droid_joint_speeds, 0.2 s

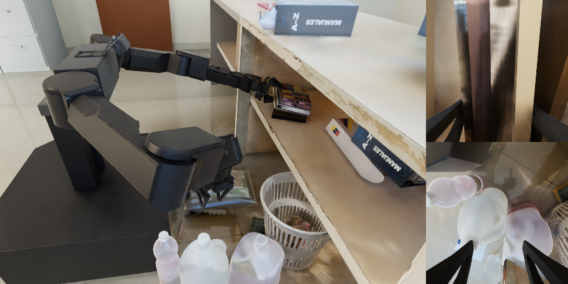R joints -87 53 111 -101 -51 65 52, 328 -287 -33, -12 -7 -99, 88 46 -14, 60. L joints 68 -34 -79 52 -13 1 12, 720 214 69, 84 -50 -19, -18 6 -98, 63. Camera 252 -850 573, 12 82 -56, 99 -14 0

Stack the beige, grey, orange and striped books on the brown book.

[0.00, 0.00, 0.00, 0.00, 0.00, 0.00, 0.00, 0.39, 0.02, -0.01, 0.00, -0.02, 0.01, -0.02, 0.02, 0.78]
